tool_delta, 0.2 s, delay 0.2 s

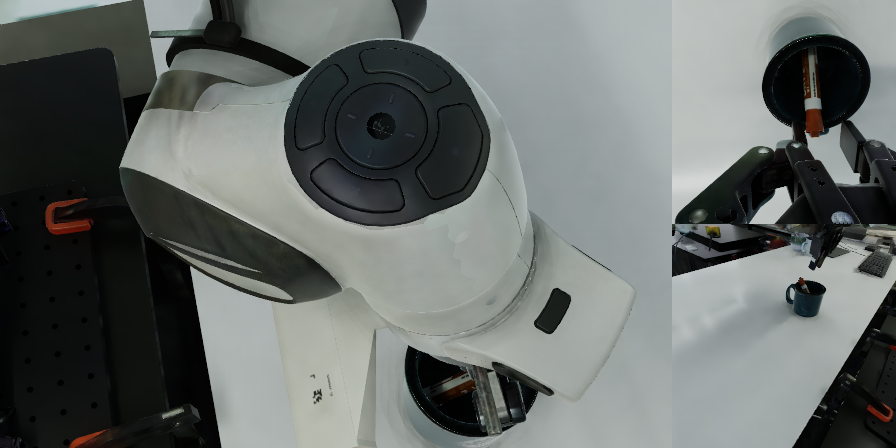R 106 599 184, 27 96 6, -19 -1 98, 31. Camera 763, 0 91 42, 100 0 0

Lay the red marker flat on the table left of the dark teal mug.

R514505555501502497499
